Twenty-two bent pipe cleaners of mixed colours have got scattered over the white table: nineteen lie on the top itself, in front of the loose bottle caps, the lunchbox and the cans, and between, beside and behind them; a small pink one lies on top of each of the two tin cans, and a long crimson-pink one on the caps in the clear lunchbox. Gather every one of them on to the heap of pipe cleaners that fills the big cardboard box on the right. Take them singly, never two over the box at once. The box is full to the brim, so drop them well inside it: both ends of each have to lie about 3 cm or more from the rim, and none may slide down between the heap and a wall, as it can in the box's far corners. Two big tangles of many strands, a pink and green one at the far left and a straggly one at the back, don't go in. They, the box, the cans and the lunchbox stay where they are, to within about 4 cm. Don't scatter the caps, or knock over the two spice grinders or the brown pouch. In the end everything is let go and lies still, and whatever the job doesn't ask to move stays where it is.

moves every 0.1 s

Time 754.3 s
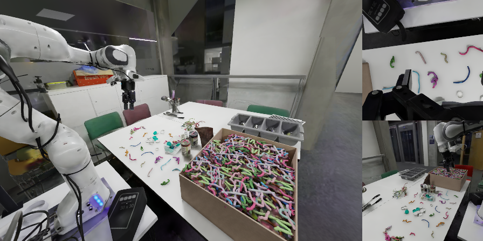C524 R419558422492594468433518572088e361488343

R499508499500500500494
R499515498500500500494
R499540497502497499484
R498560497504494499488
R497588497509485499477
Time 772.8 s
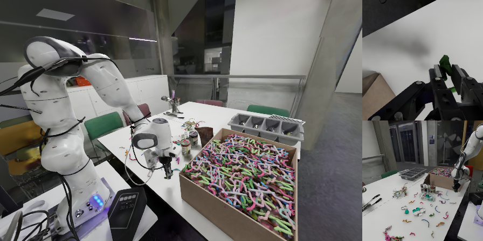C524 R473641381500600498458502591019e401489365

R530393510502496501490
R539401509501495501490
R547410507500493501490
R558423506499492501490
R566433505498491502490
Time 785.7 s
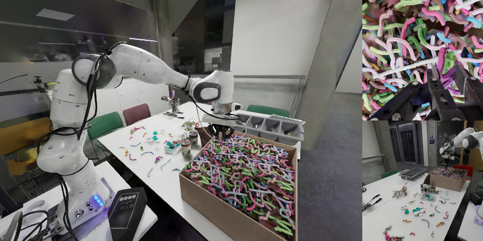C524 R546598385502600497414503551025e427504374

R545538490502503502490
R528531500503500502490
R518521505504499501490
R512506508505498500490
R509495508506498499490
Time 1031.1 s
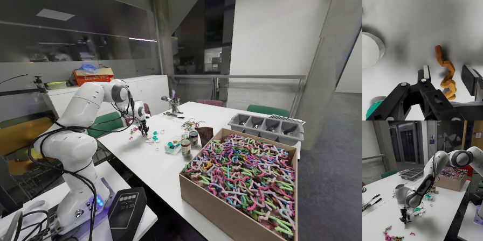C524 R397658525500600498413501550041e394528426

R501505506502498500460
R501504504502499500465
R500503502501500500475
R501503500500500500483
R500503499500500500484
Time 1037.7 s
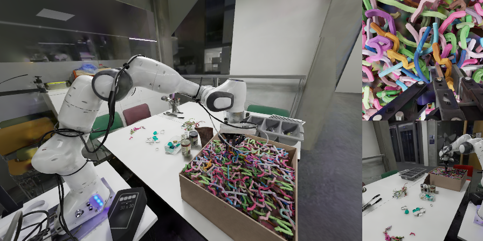C524 R555607383501600497403501524020e438514372

R499495503504501501518
R499495503504501501509
R498495502503501501500
R498496501
R496497501
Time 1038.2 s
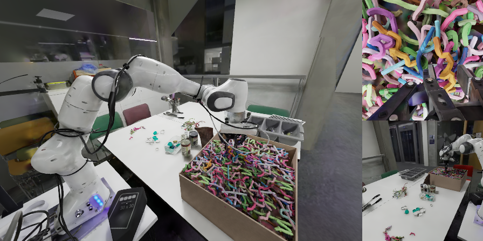C524 R556606383501600499403501525034e439515371

R496498501
R496498501
R497499501
R498499500
R498499500
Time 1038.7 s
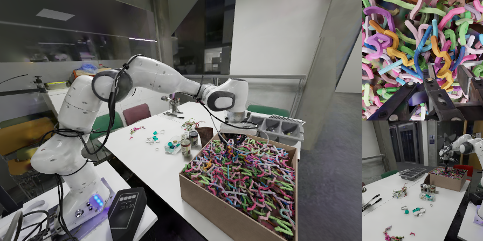C524 R555606384500600500403500525034e439514371

R499499499
R499499499
R499499499
R499499499
R499499499
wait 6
R497493500
R495486501
R482476511
R470468520
R449470535
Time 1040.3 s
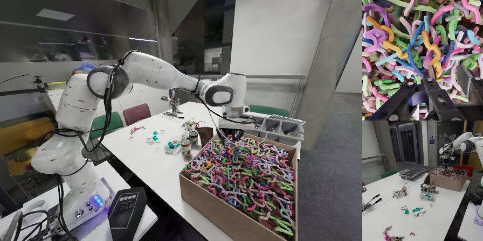C524 R552599387500600501403499524034e434510371

R431474547499502500500
R417484553498503500500
R412491554498503499500
R411499552498504497500
R413504549498504496500
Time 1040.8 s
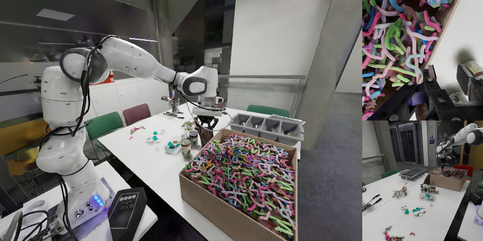C524 R524593408496600501404496526034e416496372

R414508548498505496500
R416509547499505496500
R418510548499505496500
R420511548499505495500
R422512548499506495505
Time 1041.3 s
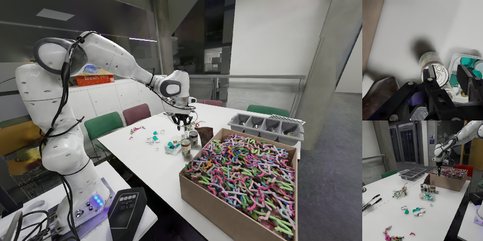C524 R491597428496600500405496530034e398489370

R423513548500506495505
R425514548500506495500
R426514548500506495500
R427515550500507495500
R428516551501507495500
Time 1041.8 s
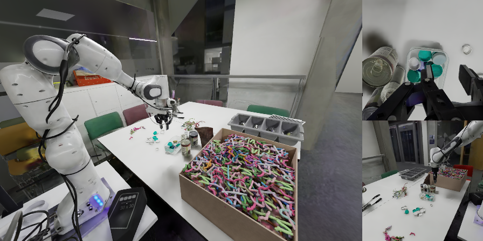C524 R460603448497600499407497536039e388487369

R429517552501507496500
R430518553501507496500
R430519554502507497500
R430521556502507497500
R431525557502506497500
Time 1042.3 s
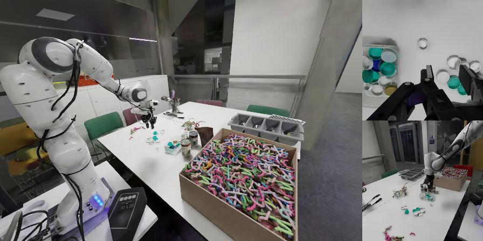C524 R430609466498600499409499542039e384487373

R431528559502506498500
R432530561501506498500
R432531564501506499500
R433532567501505499500
R432534569502505499500
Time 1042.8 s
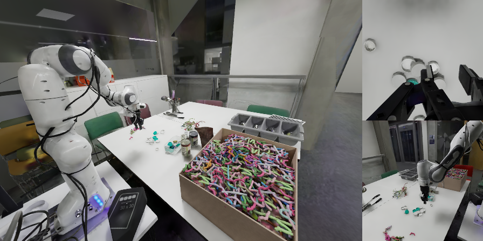C524 R401619483500600498411501546039e385491384

R432537570502505499500
R431540570502505500500
R434543567502504500500
R437545565501504500500
R449545557501503500500
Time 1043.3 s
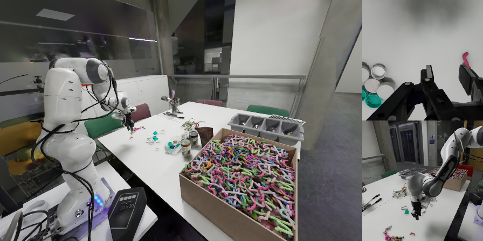C524 R374631501500600498413501549039e386500402

R459544550501503500500
R476539538
R487533530502502499500
R496523523502502499500
R499514518503502498500
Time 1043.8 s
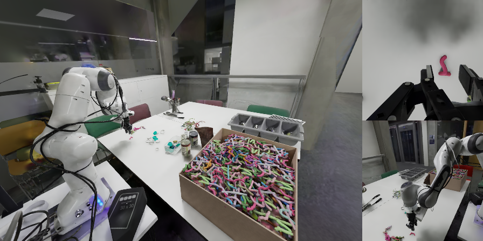C524 R366641509499600497413500549039e385509414

R500508516503501498500
R499506514503501498500
R498506513503501498500
R498506512502501498500
R498506510
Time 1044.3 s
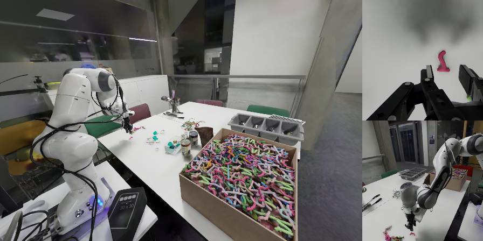C524 R366642511500600499413501550039e385511415

R499505507
R500504504
R501501502
hold
R501498499
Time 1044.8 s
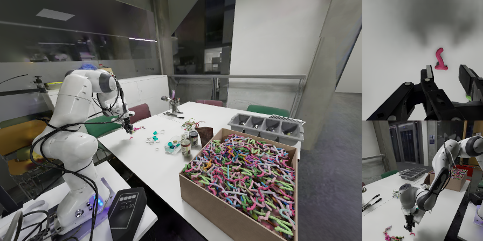C524 R365643513500600500414501550039e385512417

R500498498
R500499498
R500499498
R500499498
R500499498
R500499498
R500499498
R500505497
R500511497
R500524497500499501500
R499535498
R499539499
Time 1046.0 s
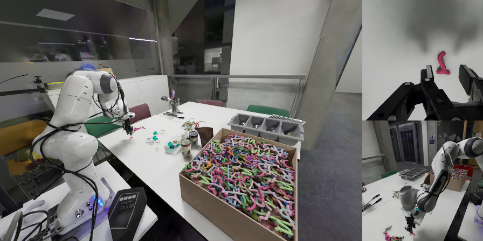C524 R365648512500600499413500550039e385514418

R499537500
R499529501
R499521503
R500514505
R500510506
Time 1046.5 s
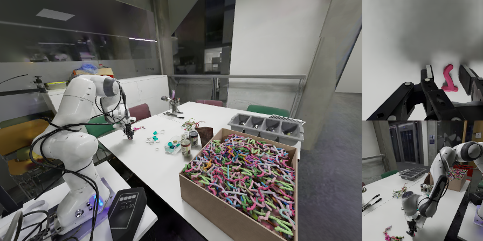C524 R365657511499600499413500549039e385518422

R500507506
R500505506
R500504506
R500504505
R500504505501500499462
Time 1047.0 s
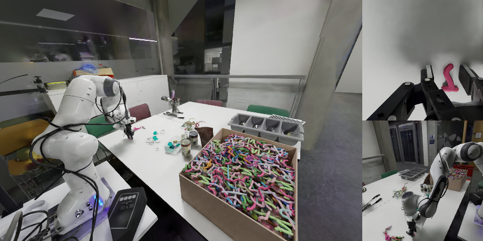C524 R365658511500600499413500549037e385519422

R499504504501500499462
R499503503500500500466
R499500501500500500475
R500500500500500500485
R500500499500500500495
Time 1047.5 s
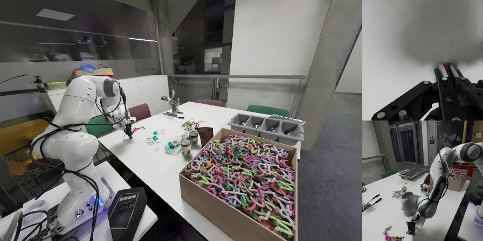C524 R365658512500600500413500549006e385519422

R500500499500500500495
R500500499500500500495
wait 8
R501493498
R502485497
R510469489
R518453481
R533439463499502501495
R546430445498503501495
R555430430497505501495
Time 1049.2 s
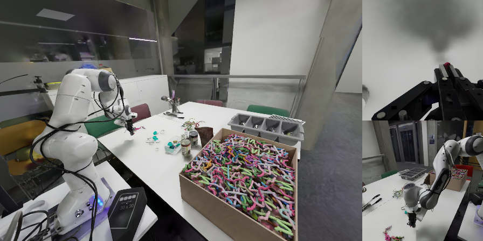C524 R375644508501600503415499552006e386509413

R559434421497506501495
R559440415497507501495
R558445413497508501495
R558450413497509501495
R558453414498510501495
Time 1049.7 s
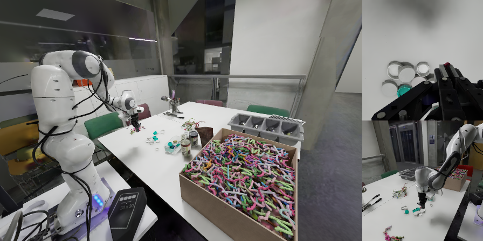C524 R400625485501600501422500563005e386493389

R559456415498511501495
R559458415498512502495
R558460416499513502495
R557462418499514502495
R556464419500515502495
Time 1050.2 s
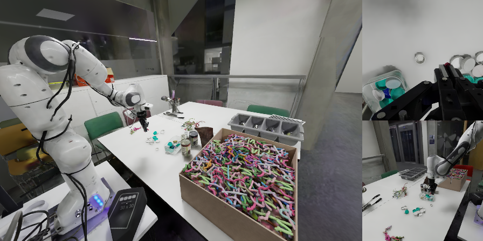C524 R426612459502600500436501576006e380486368

R555466421500515502495
R554468422500516502495
R554470424500516503495
R555472424500516502495
R557474425500516502495
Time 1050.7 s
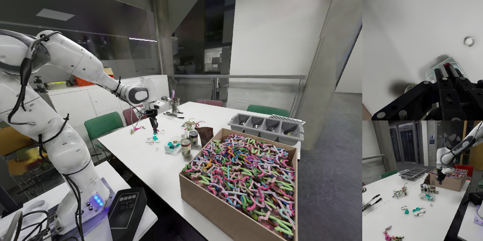C524 R452602433501600501456500590006e376485355

R558476424499516502495
R559476425498516502495
R561476427498515502495
R562477429498515502495
R564480431498515502495
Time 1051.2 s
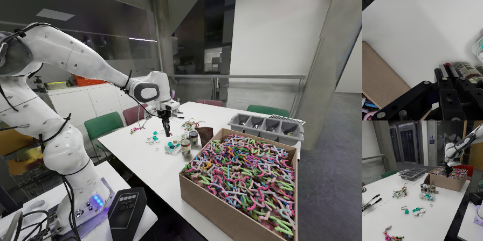C524 R476594406502600502479499598005e377485352

R566483431498515503495
R568487432498514503495
R569490432498513504495
R570493432498513504495
R571494433498512504495
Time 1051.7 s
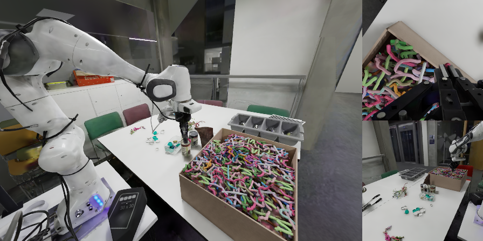C524 R502589379504600500501500600005e388486355

R571497435499511504495
R572500437501510505495
R572504437502509505495
R574508437502508505495
R574515438502507504495
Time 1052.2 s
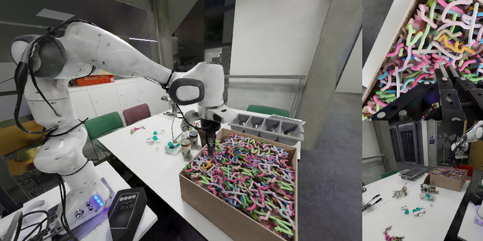C524 R527589353503600498518501598006e409492360

R575520439502506504495
R571530444502504504495
R567537448502502504495
R554543461502500504495
R544545472503498503495
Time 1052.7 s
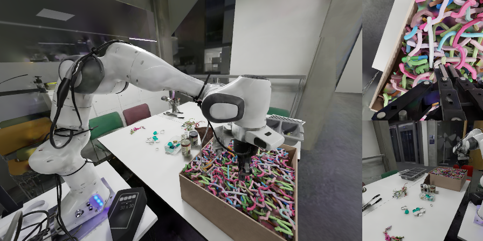C524 R549600331502600496526503596006e433506360

R530537485504497503495
R521528494505497502495
R513514500505497501495
R508505503505498501495
R505499504505498501518
